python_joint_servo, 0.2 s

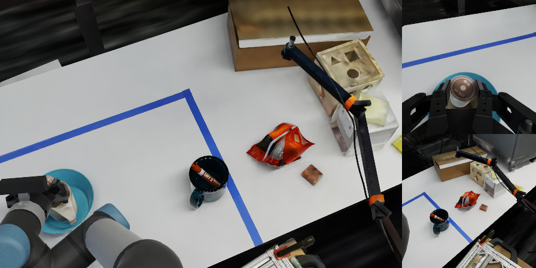R joints -160 -90 144 -184 -117 29, 411 177 180, 69 -23 -69, -31 -95 0, 37. Camera -128 6 1235, 44 -19 -88, -39 -92 0
arm.servo_j([-2.786, -1.569, 2.515, -3.206, -2.038, 0.498])
arm.gripper.move(0.037)

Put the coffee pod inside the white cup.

arm.servo_j([-2.787, -1.481, 2.540, -3.319, -2.038, 0.497])
arm.gripper.move(0.000)
